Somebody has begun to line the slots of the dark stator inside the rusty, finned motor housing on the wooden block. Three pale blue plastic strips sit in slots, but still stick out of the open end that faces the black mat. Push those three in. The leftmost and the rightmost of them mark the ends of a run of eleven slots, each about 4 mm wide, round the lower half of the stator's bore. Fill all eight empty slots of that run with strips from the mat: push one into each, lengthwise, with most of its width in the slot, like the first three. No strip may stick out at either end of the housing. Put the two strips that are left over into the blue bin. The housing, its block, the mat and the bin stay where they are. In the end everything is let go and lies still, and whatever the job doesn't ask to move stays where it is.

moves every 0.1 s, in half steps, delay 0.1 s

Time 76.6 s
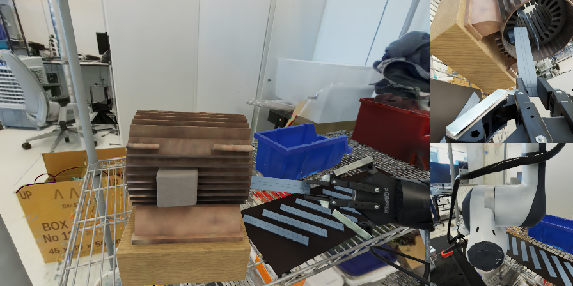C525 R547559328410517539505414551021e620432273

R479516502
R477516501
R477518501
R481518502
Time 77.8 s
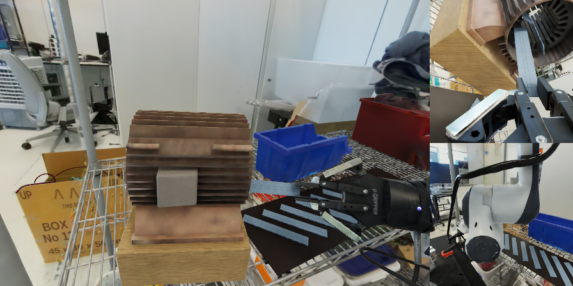C525 R542560328410519538504414552021e618432274

R502502504
R503500501
R504498500
R502496499
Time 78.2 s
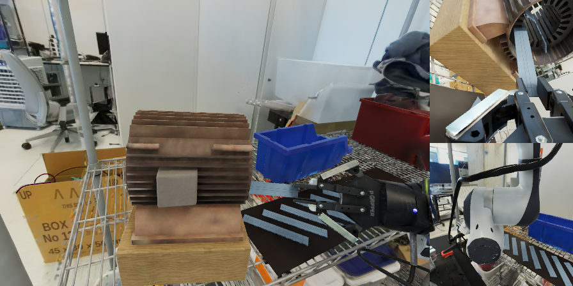C525 R542561328410519539504414551021e618433275

R501496497
R501496497
R501496497
R501498497
R501498497
R501498497
R497498497
R492498497
R492498497
R492500497
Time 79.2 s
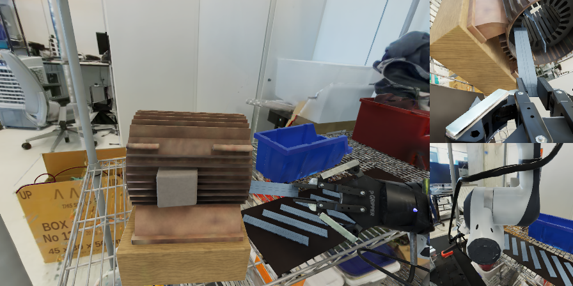C525 R542561328410518539504414551021e619433275

R493500499
R493502499
R491502499
R487502499
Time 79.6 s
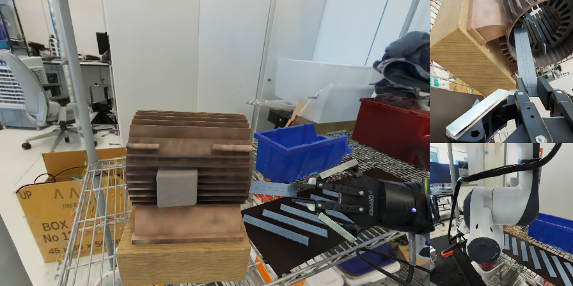C525 R541561328409518538505414551021e619433275

R487502499
R488502498
R490504498
R493504499
